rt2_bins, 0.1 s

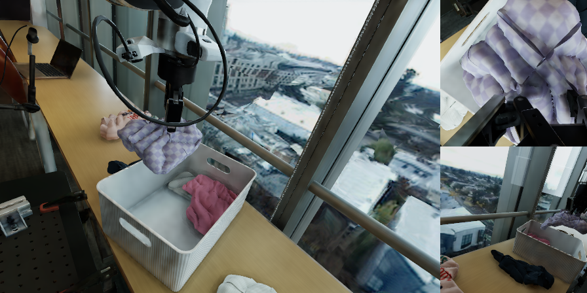R 524 -8 319, 0 1 -100, 41 91 0, 41. Camera 304 -414 552, 61 63 -49, 78 -58 22

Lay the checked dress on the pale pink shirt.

0 127 140 129 135 125 127 250
